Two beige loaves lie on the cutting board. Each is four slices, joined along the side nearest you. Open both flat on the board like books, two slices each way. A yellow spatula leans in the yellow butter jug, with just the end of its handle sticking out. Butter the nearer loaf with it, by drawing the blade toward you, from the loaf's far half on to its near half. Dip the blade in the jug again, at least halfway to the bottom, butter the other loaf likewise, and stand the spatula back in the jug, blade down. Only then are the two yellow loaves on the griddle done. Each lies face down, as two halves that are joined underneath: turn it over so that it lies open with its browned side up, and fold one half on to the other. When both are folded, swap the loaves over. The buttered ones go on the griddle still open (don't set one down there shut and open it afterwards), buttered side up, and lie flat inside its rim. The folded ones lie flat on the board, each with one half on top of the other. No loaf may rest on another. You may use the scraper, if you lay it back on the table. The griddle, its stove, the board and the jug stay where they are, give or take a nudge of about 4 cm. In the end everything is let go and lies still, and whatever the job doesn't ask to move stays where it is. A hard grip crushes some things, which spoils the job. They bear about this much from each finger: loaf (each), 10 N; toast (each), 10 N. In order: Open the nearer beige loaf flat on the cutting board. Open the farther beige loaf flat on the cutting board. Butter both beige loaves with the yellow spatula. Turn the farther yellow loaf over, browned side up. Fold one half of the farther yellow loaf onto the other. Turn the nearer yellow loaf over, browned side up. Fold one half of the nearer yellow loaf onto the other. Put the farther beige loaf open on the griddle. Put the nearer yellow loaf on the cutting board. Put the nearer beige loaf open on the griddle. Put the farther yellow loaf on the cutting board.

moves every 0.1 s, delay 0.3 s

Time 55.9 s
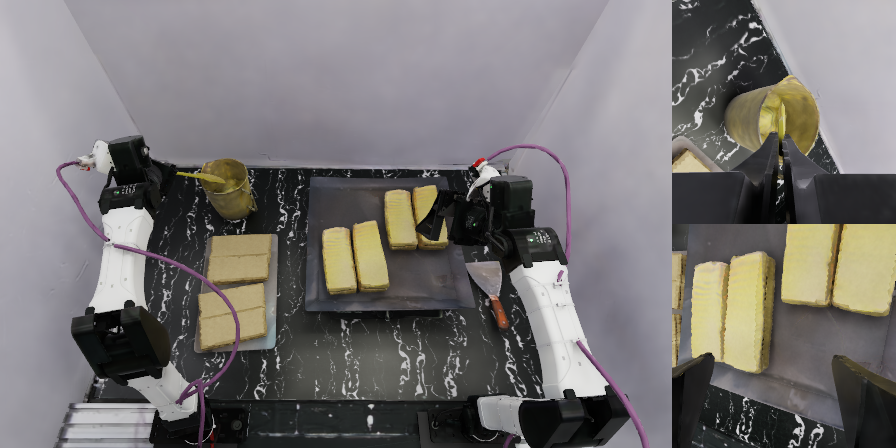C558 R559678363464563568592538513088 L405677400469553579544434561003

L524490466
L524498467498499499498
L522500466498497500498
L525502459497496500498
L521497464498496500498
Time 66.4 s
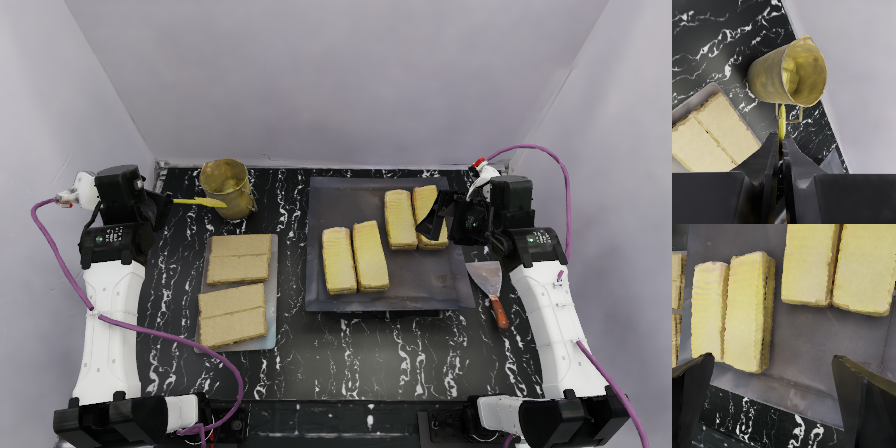C558 R559678363464563568592538513088 L413667373466555576540435564003

L489488535511505499498
L489488534510505499498
L491489532510505499498
L492486529510504499498
L493488525509504500498
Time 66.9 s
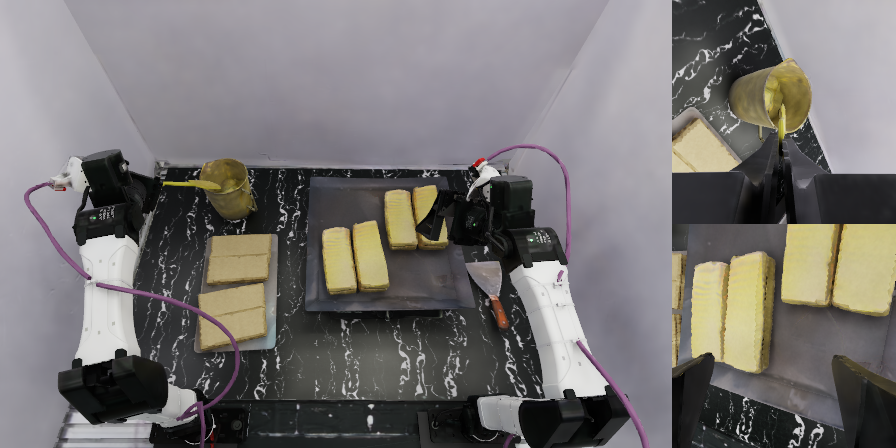C558 R559678363464563568592538513088 L406670386470553580538430561003

L500493520506503501498
L505496518505503502498
L512506522503503503498
L517516528501503505498
L521526532499504506498
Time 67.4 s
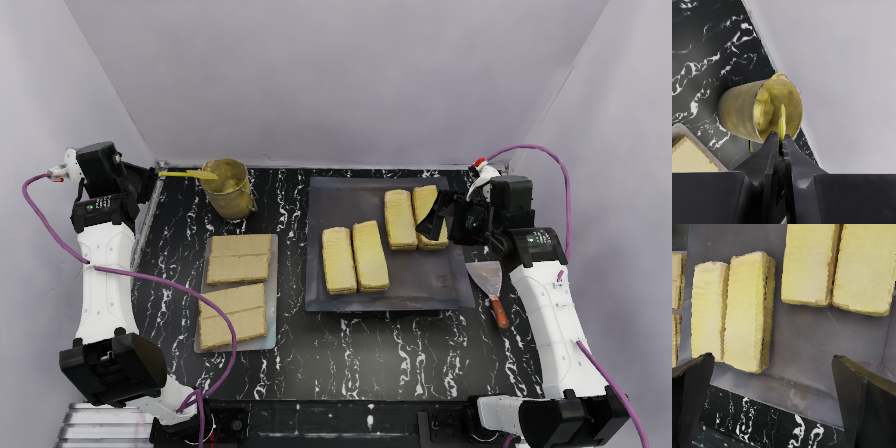C558 R559678363464563568592538513088 L402670392472551582538428558003

L521533534497504507498
L513527526498502506498
L509528524498502507498
L509529524498503508498
L508524521499503507498
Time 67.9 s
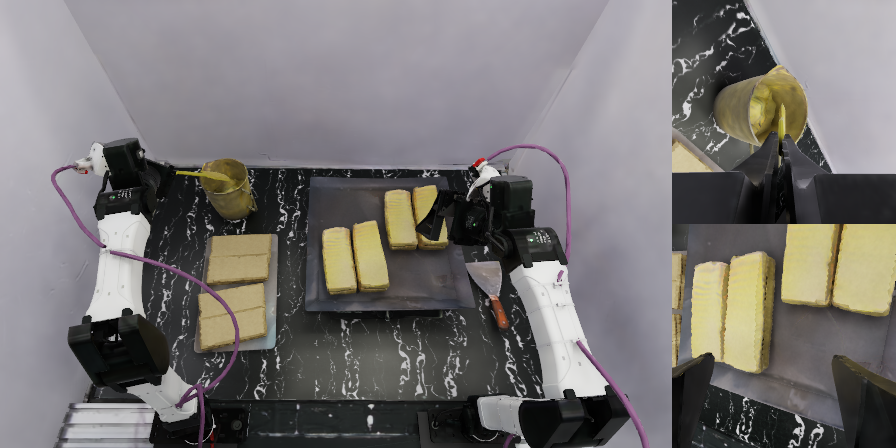C558 R559678363464563568592538513088 L408679400474553581543432559003

L510531520497504507498
L510534519497503507498
L510536517497502507498
L511541516497502507498
L510540512497501506498
